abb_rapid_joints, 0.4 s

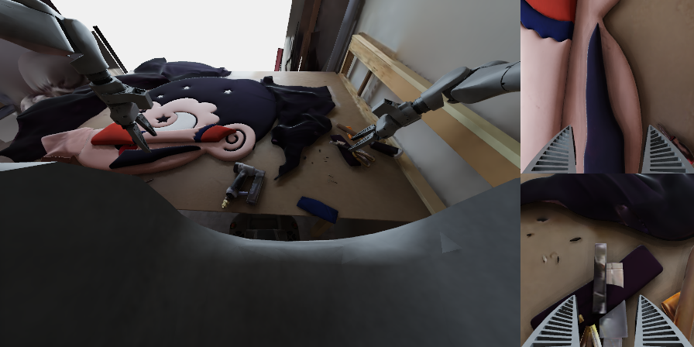R joints 16 -57 -146 -51 66 8 60, 327 -430 53, 21 41 -89, 89 -46 -1, 79. L joints -41 58 154 -74 -32 9 -66, 266 497 124, 0 0 -100, -98 -18 0, 96. Base. Head 0 54. Camera -227 27 557, 60 0 -80, 0 -100 0
T_ROB_R: MoveAbsJ [16.1,-56.9,-146.4,-50.9,66.4,7.7,59.8], vmax, fine, tool0;
T_ROB_R: g_MoveTo 78.9;
T_ROB_L: MoveAbsJ [-41.1,58.5,153.7,-74.4,-32.3,8.8,-65.6], vmax, fine, tool0;
T_ROB_L: g_MoveTo 96.2;
Set_base [0.0,0.0,0.0];
Set_head [-0.1,53.8];

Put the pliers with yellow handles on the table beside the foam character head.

T_ROB_R: MoveAbsJ [12.6,-54.8,-145.1,-48.1,67.7,8.6,59.5], vmax, fine, tool0;
T_ROB_R: g_MoveTo 79.8;
T_ROB_L: g_MoveTo 96.8;
Set_base [0.0,0.2,0.0];
